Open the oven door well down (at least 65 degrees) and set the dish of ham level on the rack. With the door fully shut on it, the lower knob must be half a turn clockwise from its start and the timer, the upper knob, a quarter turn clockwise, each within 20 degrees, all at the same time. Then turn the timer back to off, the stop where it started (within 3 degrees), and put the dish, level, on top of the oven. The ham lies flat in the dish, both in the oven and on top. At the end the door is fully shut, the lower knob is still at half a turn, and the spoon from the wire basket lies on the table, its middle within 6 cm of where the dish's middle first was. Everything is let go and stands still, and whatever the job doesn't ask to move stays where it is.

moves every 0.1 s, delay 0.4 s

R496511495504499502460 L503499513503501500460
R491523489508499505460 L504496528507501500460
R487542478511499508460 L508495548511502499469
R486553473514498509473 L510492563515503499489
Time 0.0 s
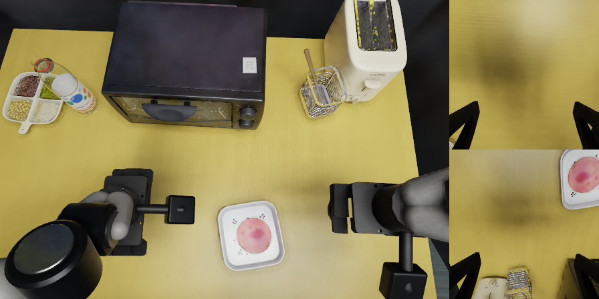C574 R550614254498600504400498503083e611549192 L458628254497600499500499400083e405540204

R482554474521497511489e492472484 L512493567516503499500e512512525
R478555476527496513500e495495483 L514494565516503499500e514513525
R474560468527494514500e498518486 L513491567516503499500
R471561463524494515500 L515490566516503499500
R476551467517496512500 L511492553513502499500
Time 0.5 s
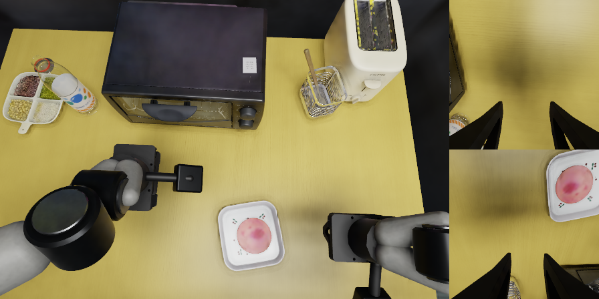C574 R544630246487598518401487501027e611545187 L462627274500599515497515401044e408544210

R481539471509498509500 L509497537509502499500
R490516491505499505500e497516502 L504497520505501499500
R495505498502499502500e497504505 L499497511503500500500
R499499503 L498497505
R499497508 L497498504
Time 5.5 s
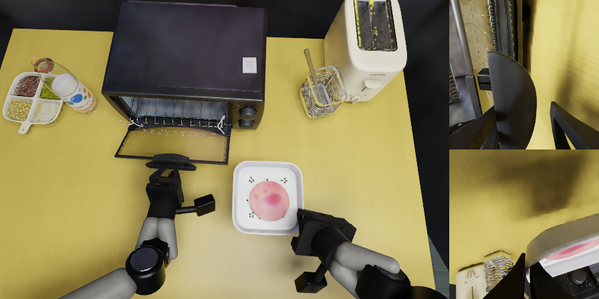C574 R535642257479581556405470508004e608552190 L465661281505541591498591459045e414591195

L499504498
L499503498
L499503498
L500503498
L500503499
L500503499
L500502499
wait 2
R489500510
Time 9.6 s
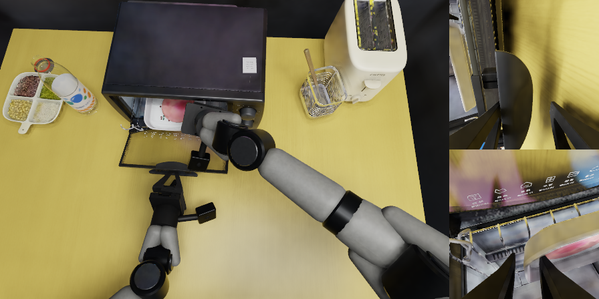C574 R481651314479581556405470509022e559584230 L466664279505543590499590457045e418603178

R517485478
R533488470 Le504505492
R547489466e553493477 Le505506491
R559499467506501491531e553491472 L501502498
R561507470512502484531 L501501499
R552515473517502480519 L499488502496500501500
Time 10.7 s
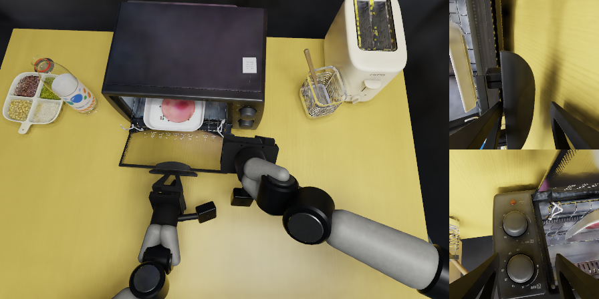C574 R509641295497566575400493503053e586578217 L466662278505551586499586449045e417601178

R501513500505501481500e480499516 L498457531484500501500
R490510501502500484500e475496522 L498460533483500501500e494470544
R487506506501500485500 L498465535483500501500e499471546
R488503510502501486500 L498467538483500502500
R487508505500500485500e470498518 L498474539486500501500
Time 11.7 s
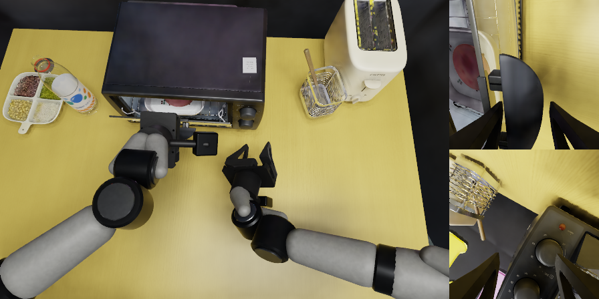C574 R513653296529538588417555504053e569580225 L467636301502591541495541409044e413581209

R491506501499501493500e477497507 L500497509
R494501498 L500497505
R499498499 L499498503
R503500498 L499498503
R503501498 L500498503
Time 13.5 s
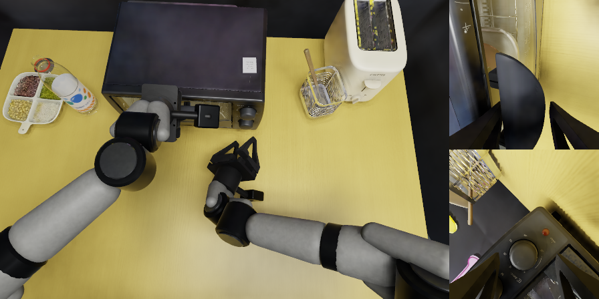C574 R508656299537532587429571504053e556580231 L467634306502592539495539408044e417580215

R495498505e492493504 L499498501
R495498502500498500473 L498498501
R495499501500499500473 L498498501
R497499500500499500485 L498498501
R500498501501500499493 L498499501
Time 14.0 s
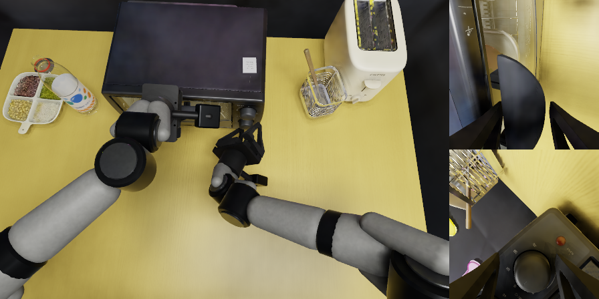C574 R511655308538532587430571505053e553578232 L468634306502592539495539408044e417580215

R500498501501500499493
R500498501501500499493
R500498501
R500498501
R500498501501500511490
R499499501501500522490
R498499501501499531490
R498499501501499533490
R498498501502499534490
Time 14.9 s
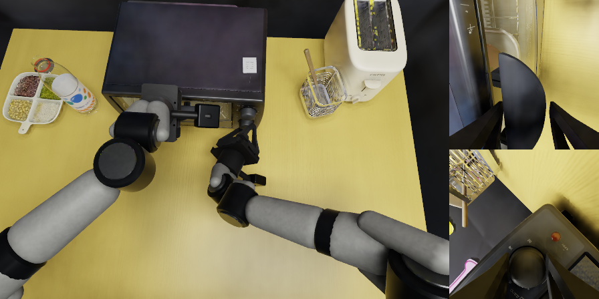C574 R510655308536534587426567504034e555578232 L468634306503592539495539408044e417580214

R499498501502499533490e523505490
R499498501502499533490e520507489
R499497501502499534490
R500497501501499534490
R500496501501499534490
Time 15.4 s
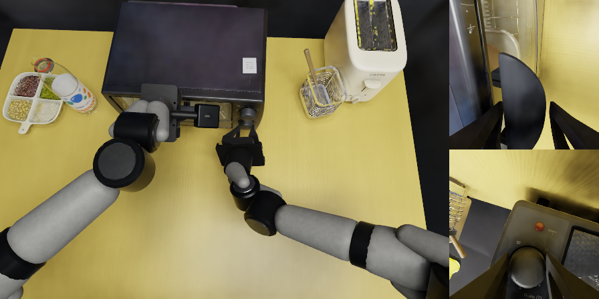C574 R508656308513545588402518505034e566580227 L467634306503592539495539408044e416580214

R500496501502500534490
R501496501503500534490
R501496501502500532490
R502496501502500529490
R502496501502501517490
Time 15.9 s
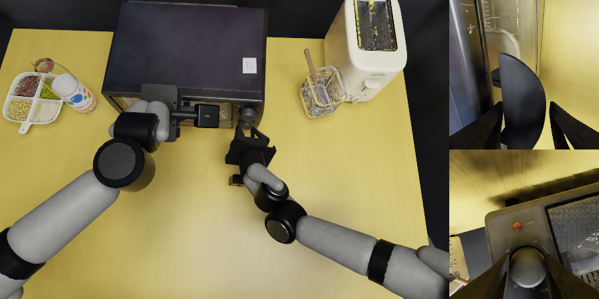C574 R507655308483542589410456504034e573588219 L467634306503592539495539408044e416580214

R503497502502501506490
R503496502502500502536
R503495503502501501536
R502495502501500501527
R501497500501500501507
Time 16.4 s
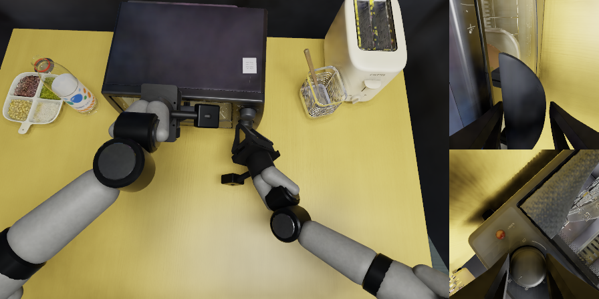C574 R507655308471533590428431503034e574594214 L467634306503592539495539408044e416580214

hold
hold
R500498501
hold
hold
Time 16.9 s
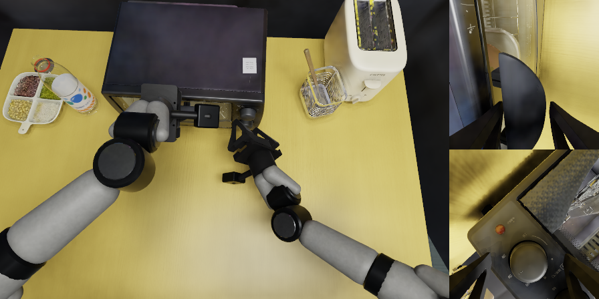C574 R508654308472532590428431502069e574594214 L467634306503592539495539408044e416580214

R500500500500500489500
R500500500499500478500
R500500500499500466500
R501497503500500460500
R500496503500500458500
R498495503500500459500e484479520
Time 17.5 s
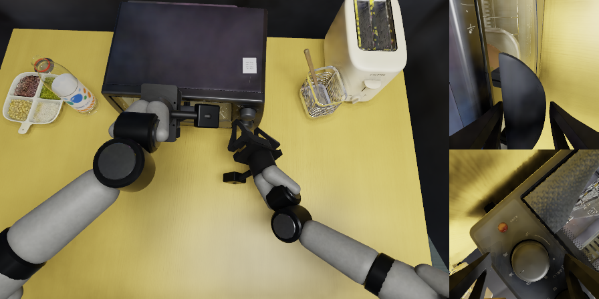C574 R509655308480539590416446504069e573590217 L467634306503592539495539408044e416580214

R498496503500500459500e479482519
R498497502500499458500
R497497501500499458500
R496494502500500459500
R495494501501499465484
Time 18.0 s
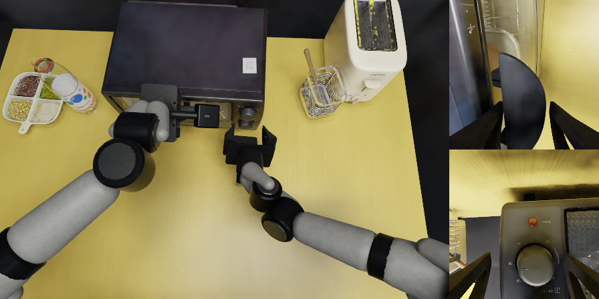C574 R510656308512546588401515506069e567580226 L467634306503592539495539408044e416580214

R494495500500499471484
R498498499500500483492
R498498500501500494500
hold
hold
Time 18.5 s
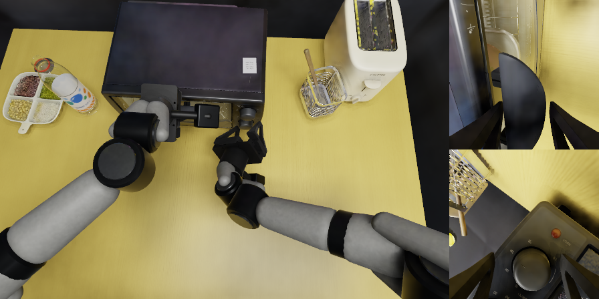C574 R510655308536534587427568504052e555576232 L467634306503592539495539408044e416580214

hold
hold
hold
hold
hold
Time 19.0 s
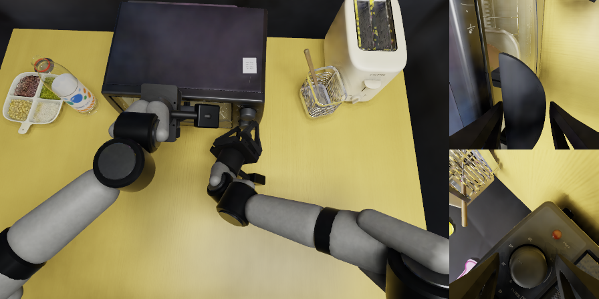C574 R510655308537533587429570504053e552576233 L467634306503592539495539408044e416580214

R498499500
R497499500
R498499500500500500473
R499500500500500500473
R500500500500500500485
R501500500500500500492
R501500500500500500492
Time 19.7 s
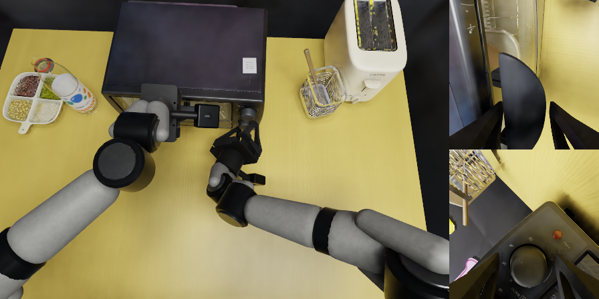C574 R509655308537532587429570504042e552576233 L467634306503592539495539408044e416580214

R501500500500500500492
R500500500500500511490
R499500500500500522490
R498501500500499530490
R499501500501499532490
R499499501501499534490
R499499501501499534490e524506489
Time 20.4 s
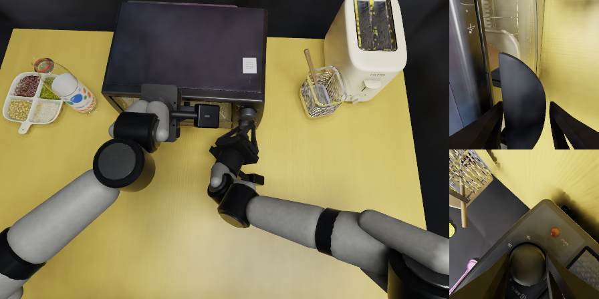C574 R509655308532537587420560505035e555577232 L467634306503592539495539408044e416580214

R499499500501499534490e520509488
R499500500501499533490
R498498501501500534490
R499500500501500534490
R500500500501500534490
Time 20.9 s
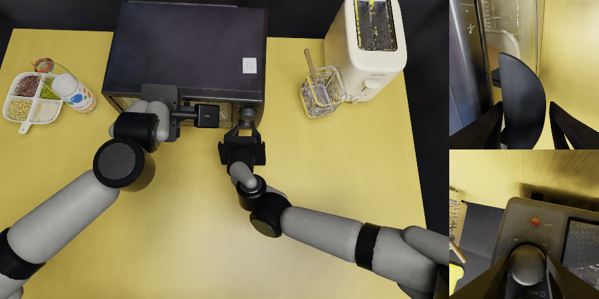C574 R508655308504546589400501504035e568581226 L467634306503592539495539408044e416580214

R500500500501500534490
R501500500500500531490
R500500500500500528490
R501500500500500516490
R501500500500501506490
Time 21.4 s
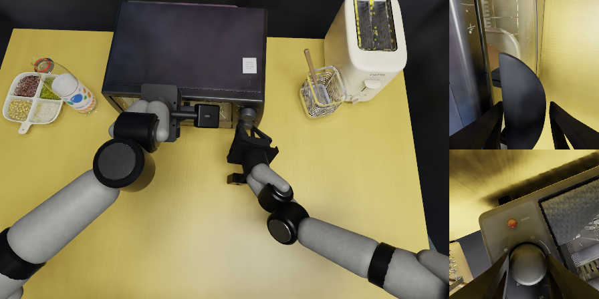C574 R508654308481539590413450503035e573588219 L467634306503592539495539408044e416580214

R501499500500501502527
R501498501500500501527
R501497502500500501520
R501498502
hold
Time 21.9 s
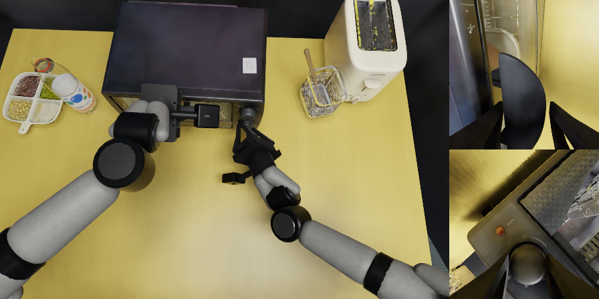C574 R507654308472532590427431502041e574594215 L467634306503592539495539408044e416580214

hold
hold
R499499489500500495500
R499498478500500490500
R500495479499500475500
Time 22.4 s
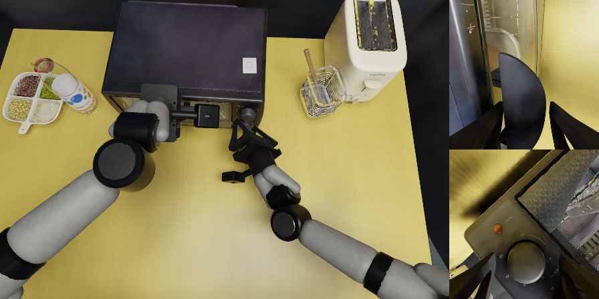C574 R507653309472532591428431502060e574593215 L467634306503592539495539408044e416580214

R505489492499501464500
R506475505502501460500e502465522
R504472507503501460500e497466522
R502478501501500459500
R499481498500500459500
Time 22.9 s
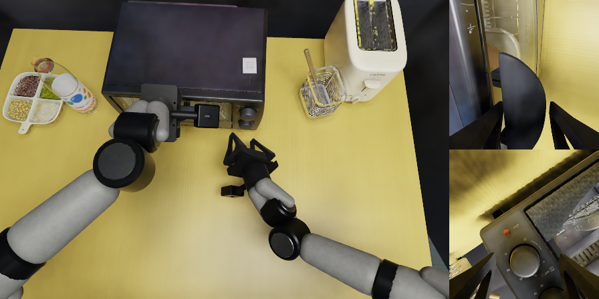C574 R506654300483543589411455505060e576587217 L467634306503592539495539408044e416580214

R497477501501499460500
R497474503501499461500
R498479501500500466500
R498484500501500472500
R500492500501500484500
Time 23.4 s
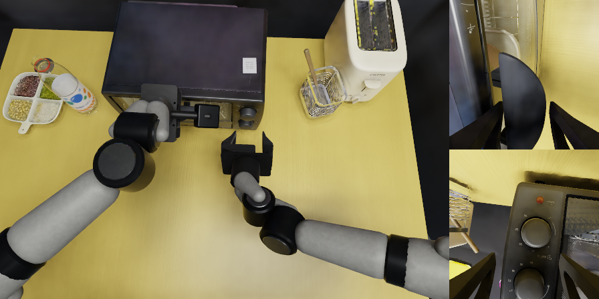C574 R509645301517545588403526505060e572572227 L467634306503592539495539408044e416580214

R500498500501500495500
R502500500
R504501500
R504501500
R504501500
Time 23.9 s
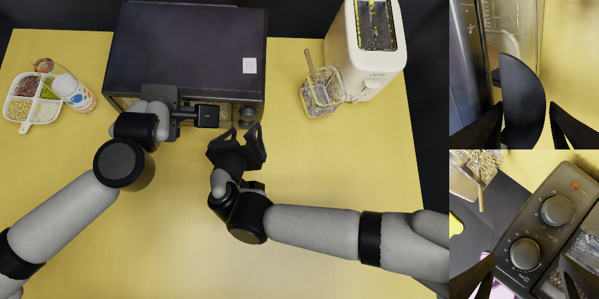C574 R507638301531537587419559503060e564566233 L467634306503592539495539408044e416580214

R503500500
hold
hold
hold
R502500509500500499491
R503500518500500499491
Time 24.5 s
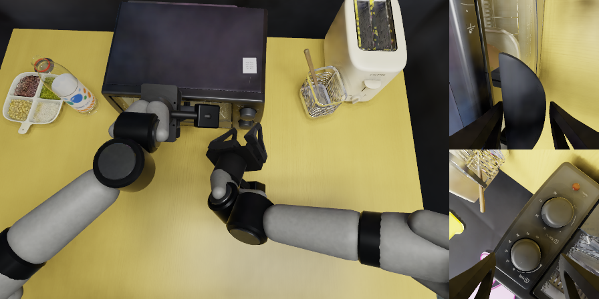C574 R508639301532537587420559504060e563565234 L467634306503592539495539408044e416580214

R501499520500500500495
R495497517
R493498509
R495499504
R496499501499499501476
R496499501499499501476
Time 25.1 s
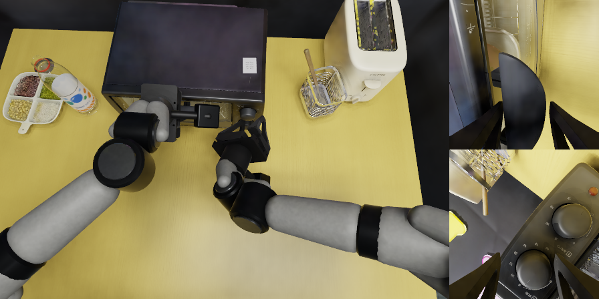C574 R511639307534536587421561506051e562565234 L467634306503592539495539408044e416580214

R497499501500499500487
R499497502500500500494
R500497502500500500494
R500498502500500500494
R499498502501500512504
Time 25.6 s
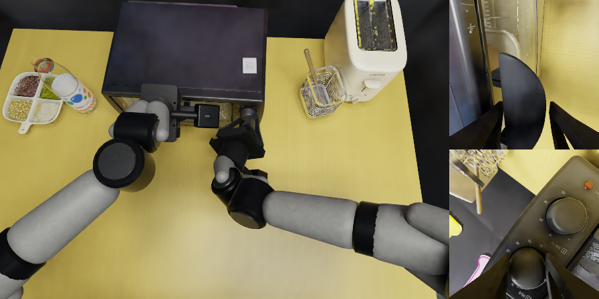C574 R509640307532537587420560504034e562566234 L468634306503592539495539408044e416580214

R498498502501500523500
R498498502502499530500
R500498502502499532500
R498497502502499534500
R499497502502499533500
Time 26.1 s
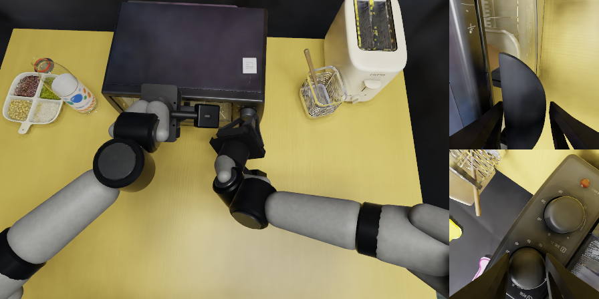C574 R509640307527541587412548504034e565567233 L468634306503592539495539408044e416580214

R499497502502500533500
R500497501502500534500
R500496501502500534500
R500496502502500534500
R501496502502500534500
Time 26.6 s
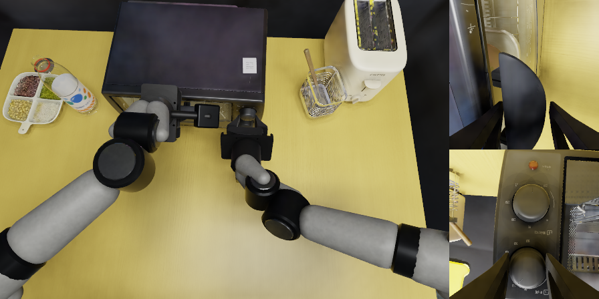C574 R508640307498546589401488504034e577574225 L468634306503592539495539408044e416580214

R501496502502500534500
R502496501501501531500
R502496501501501528500e501525481
R503497502501501516500e501517487
R503497502501501506500
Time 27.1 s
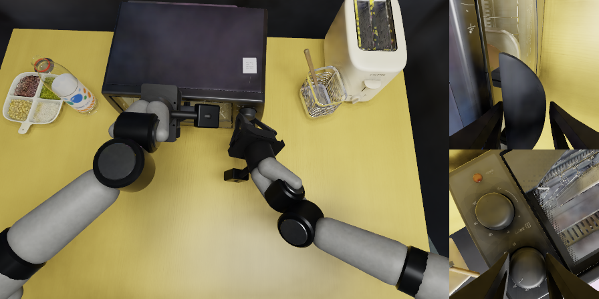C574 R507639307475537590421439502034e581583217 L468634306503592539495539408044e416580214

R503497502
R503497502
R504497502
R504497502
R503497502
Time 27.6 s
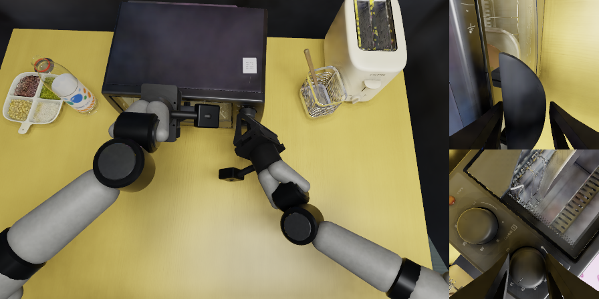C574 R506639307467530590436423502034e581588213 L468634306503592539495539408044e416580214

R503497502
R503497502
R503497502
R503497502
R503497502
R503497502
R503498502501501489500
R504498502501501478500
R504498502501501470500
R503497502501500468500
R502496502501500467500
R502496502501500467500
R501496502501500467500
R501496502500500467500
R500496502501500466500
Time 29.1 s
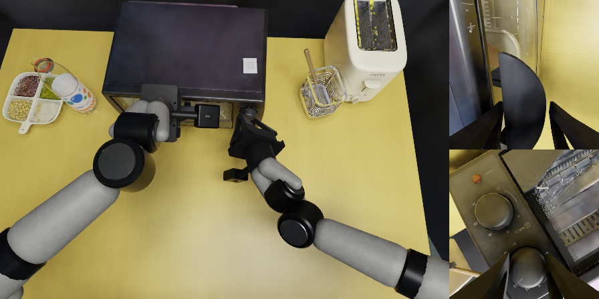C574 R507639307487544589407463504034e580580220 L468634306503592539495539408044e416580214

R500496502501499466500
R500496502501499466500
R499496502501499466500
R500496502501500467500
R500496502500500469500
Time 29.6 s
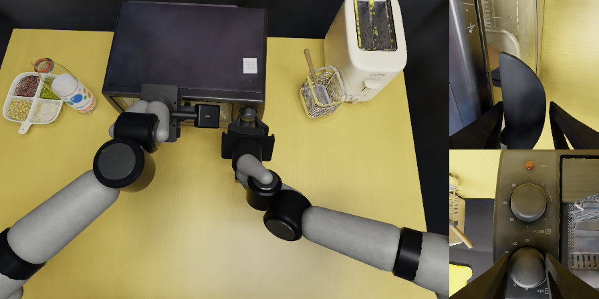C574 R509640307513547588402518505034e573571228 L468634306503592539495539408044e416580214

R500497502500500472500e475499508
R500497502501499474500e476501506
R499498502501499477500
R499498501501499477500
R498498500501499485500
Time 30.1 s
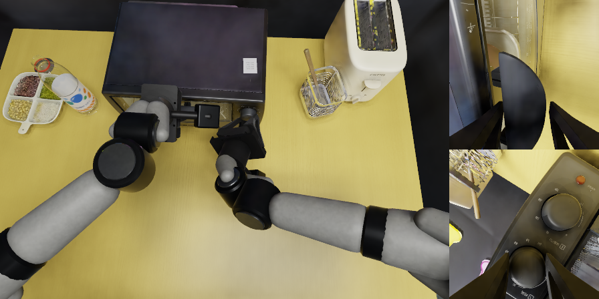C574 R510639307534537586423563504034e562568234 L468634306503592539495539408044e416580214

R497498500501498493500
R497498499501498497522
R497498500501498497522
R497499499500498497515
R497502497500498497500
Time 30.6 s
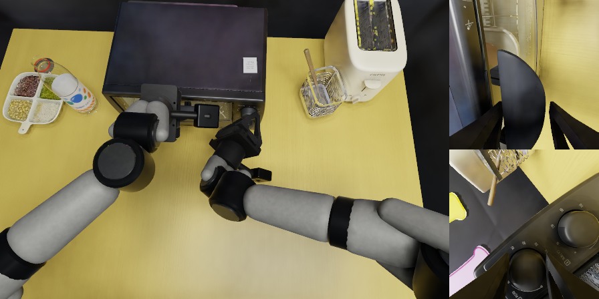C574 R511639308542529586438578504034e555568235 L467634306503592539495539408044e416580214

R498502497
R500502498
R501502498
R500502489500500505500
R500501480500500511500
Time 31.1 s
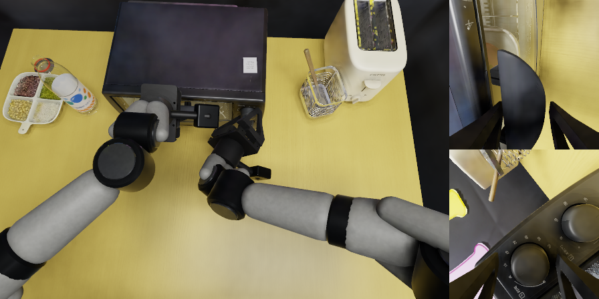C574 R509638309541528587439579504055e555568235 L467634306503592539495539408044e416580214

R500501480500500519500
R506503487500500523500
R506503494500500515500
R505504497499500505500
R500502499
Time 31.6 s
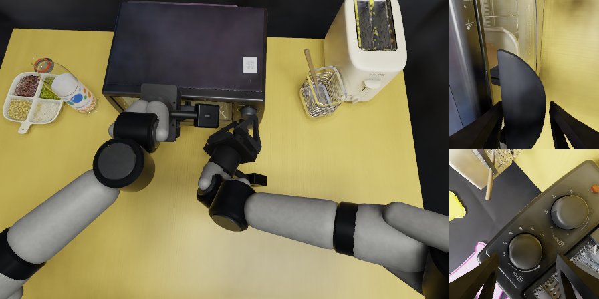C574 R507637303537532587429570505055e559568234 L467634306503592539495539408044e416580214

R499502499
R499502499
R498502499
R498501499
hold
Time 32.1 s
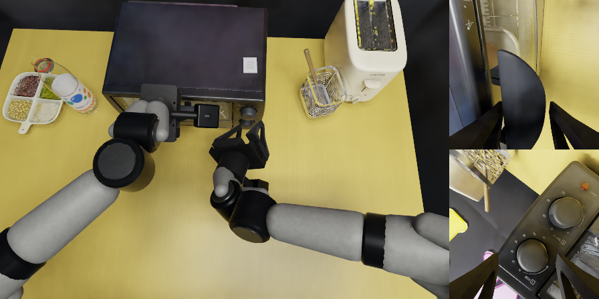C574 R510638302533535588420560505055e566568232 L467634306503592539495539408044e416580214

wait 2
R508500493500500511500
R517500485500500522500
R530502479500501527500 L500502489502500500500
R536505478499501527500 L500504478505500500500
R527504481495501525475 L498510470509500500500
R519503486491501522475 L497521464511500500500
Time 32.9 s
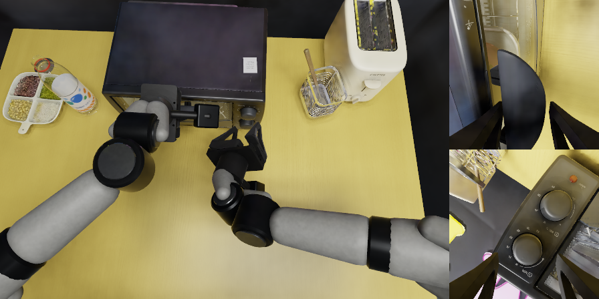C574 R508636299524540589411545504055e571567229 L467634306503592539495539408044e415580213

R511502491489501518486 L498529462513500499500
R506498497489501516500 L498532464516500499500
R502498499488501513500 L498529470518500500500
R502499499487501510500 L498531471518499500500e499513471
R498499499487500509500 L500534473517500499500e503515475
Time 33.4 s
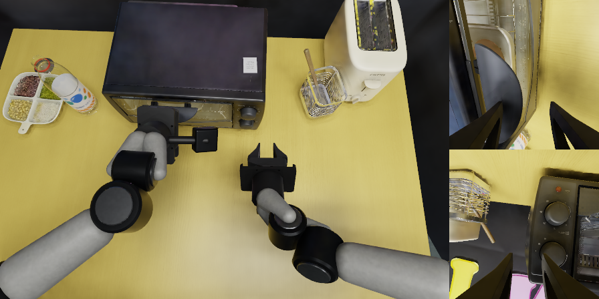C574 R518638290502556583400502502029e588564219 L467637294504580560496560420044e411584201

R497498500487499509500 L497535477516500499500
R495496502487499510500 L497538481513499499500
R493497502486499510500 L499536484512499499500
R480500507487499509500 L502532489511500499500
R469503512489500508500 L501529492510500499500
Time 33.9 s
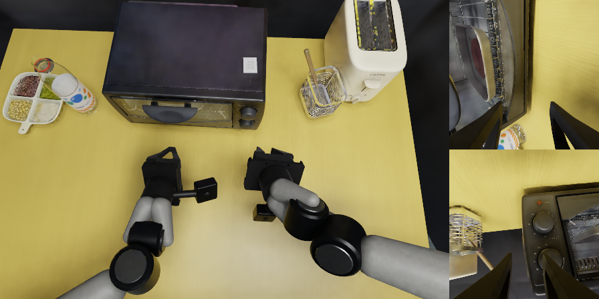C574 R516638288491571569401484503029e591561217 L466650284505558581497581442044e411591188

R455504516494500505500 L501517496505499499500
R447506514498499503500 L502506499
R447510513 L501499501
R449508515 L500498502e505506491
R456505515 L500499501e505507489
